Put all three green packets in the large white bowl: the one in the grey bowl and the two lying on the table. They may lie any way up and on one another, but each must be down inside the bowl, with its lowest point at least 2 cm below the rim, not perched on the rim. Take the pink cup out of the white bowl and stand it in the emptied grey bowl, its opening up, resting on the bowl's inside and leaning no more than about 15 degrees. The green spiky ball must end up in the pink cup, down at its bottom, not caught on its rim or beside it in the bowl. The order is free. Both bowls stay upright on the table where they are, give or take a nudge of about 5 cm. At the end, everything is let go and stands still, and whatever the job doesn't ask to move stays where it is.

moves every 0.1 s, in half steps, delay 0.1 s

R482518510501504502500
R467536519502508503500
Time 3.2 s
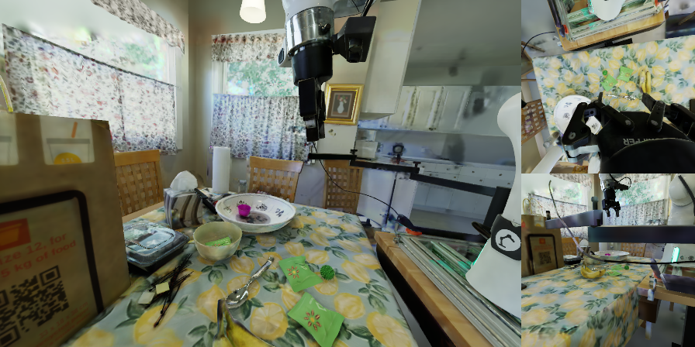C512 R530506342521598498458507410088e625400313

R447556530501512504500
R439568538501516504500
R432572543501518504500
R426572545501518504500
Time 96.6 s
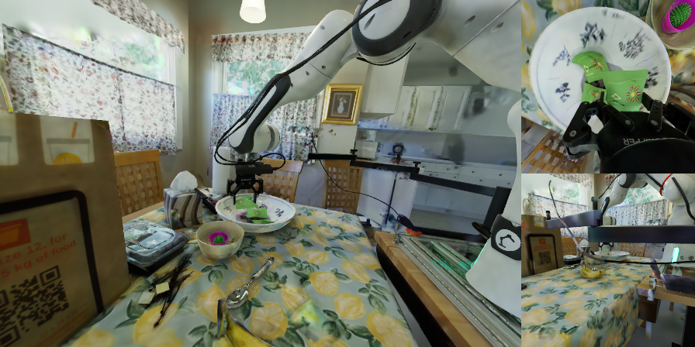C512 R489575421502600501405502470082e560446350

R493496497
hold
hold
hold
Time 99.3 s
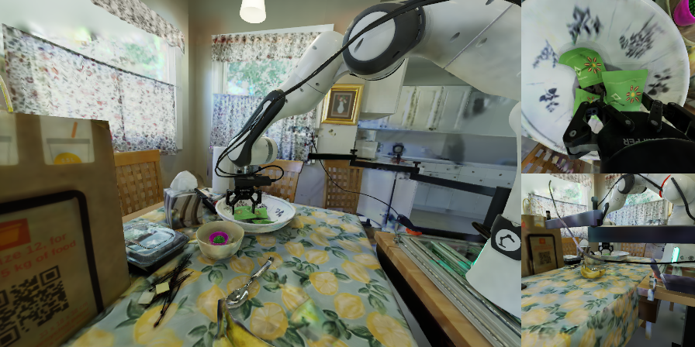C512 R488586421501600500405501470082e558454353

R502502499500500500505
hold
hold
hold
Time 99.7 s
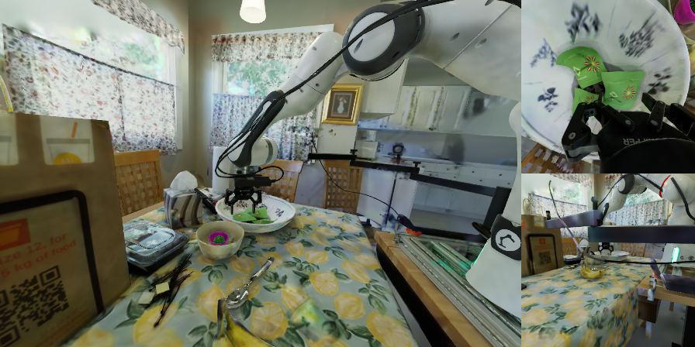C512 R488587422501600500405501470088e558454353

hold
R502476499
R502450499
R502410499
R505374497
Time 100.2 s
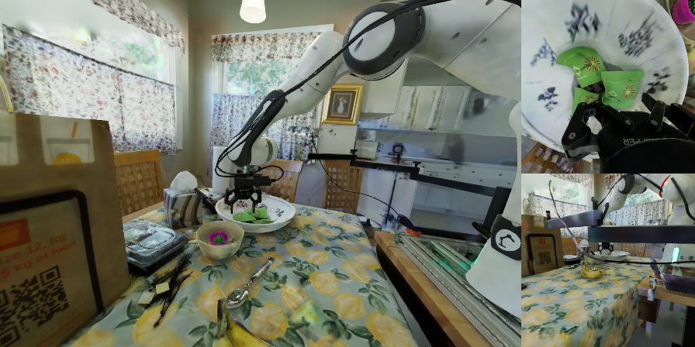C512 R487585422500600501405500470088e558453353

R511348492
R521336488
R528346485500498493500
R532360483500498493500
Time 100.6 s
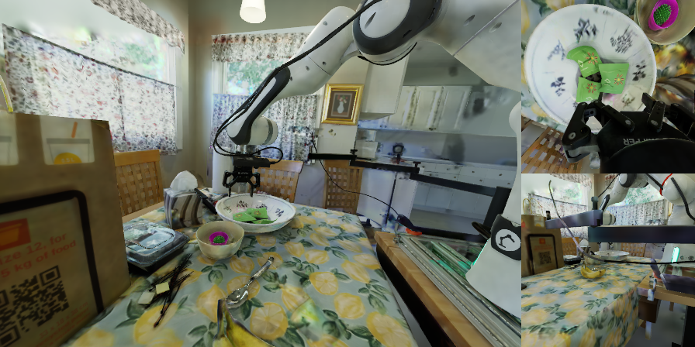C512 R484569424497600500405497470088e561446351

R532408480501500492500
R532448480501500492500
R532480483500500490500
R528494485500500490500
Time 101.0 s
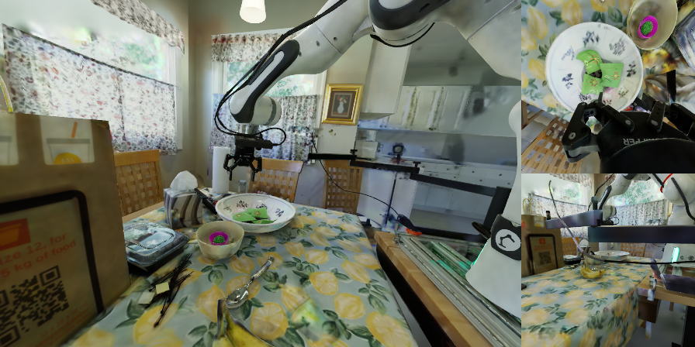C512 R484552423496600500405496469088e566436349

R526496489500500490500
R523492491503500490500
R517490493503502493500
R511490492
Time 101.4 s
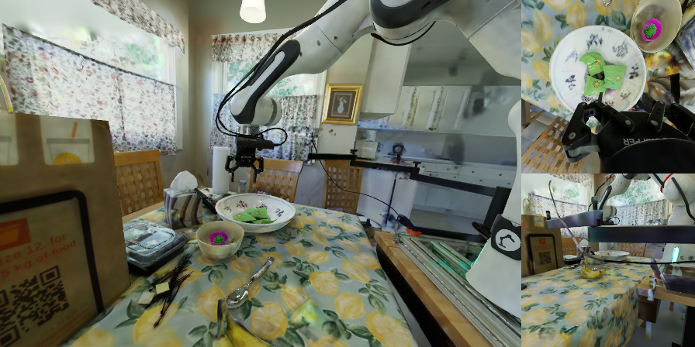C512 R487553422499600500405499468088e566436348

R507490493
R505494497
hold
hold
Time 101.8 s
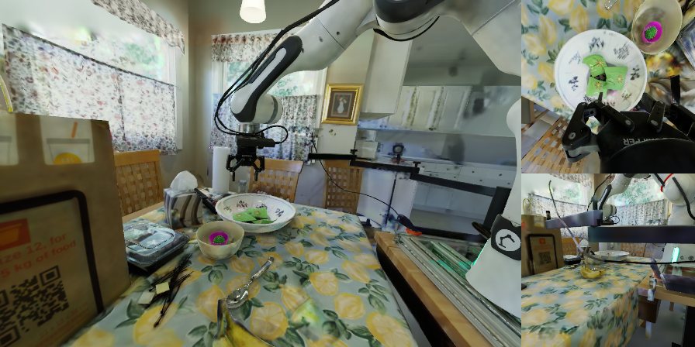C512 R488552421501600500405501469088e566434346

hold
R497502502
R497502502
R497502502
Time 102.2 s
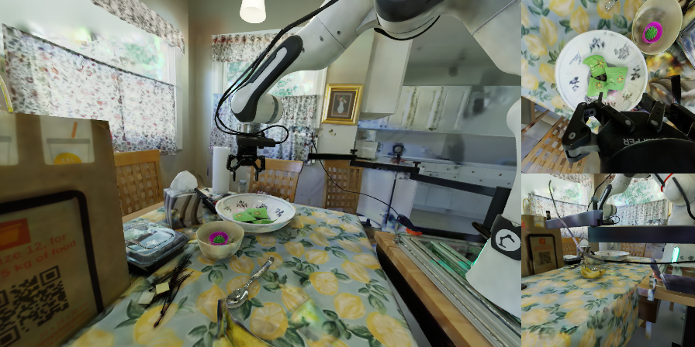C512 R488552421501600500405501470088e566434346

R497502502
R497502502
R497502502
R497502502
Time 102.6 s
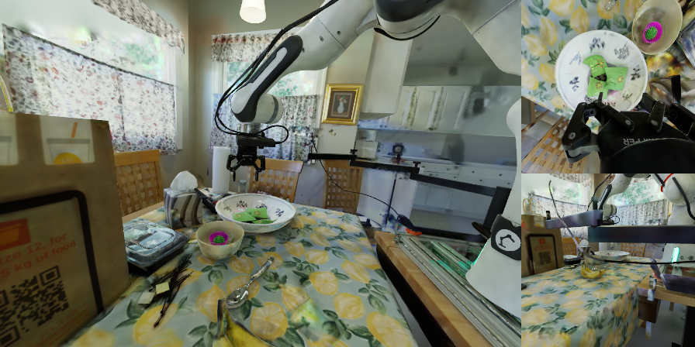C512 R488552421501600500405501470088e566434346

R497502502
R497502502
R497502502
R497502502
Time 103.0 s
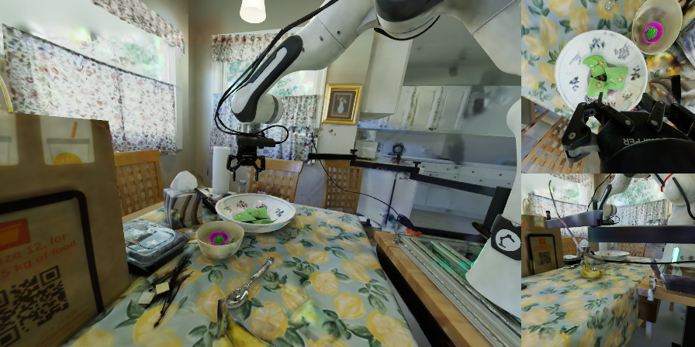C512 R488552421501600500405501470088e566434346

R497502502
R497502502
R497502502
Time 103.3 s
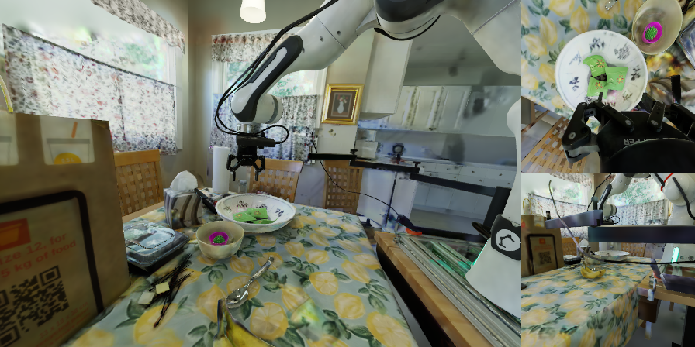C512 R488552421501600500405501470088e566434346

R497502502
R497502502
R497502502
done
